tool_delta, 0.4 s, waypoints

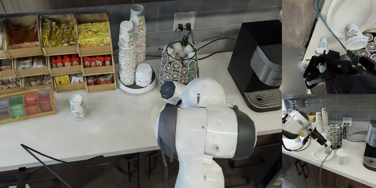R 278 979 822, 53 73 43, -66 3 75, 88. Camera 1138, 0 74 67, 100 0 0

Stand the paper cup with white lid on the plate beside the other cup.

R506433527506478508500
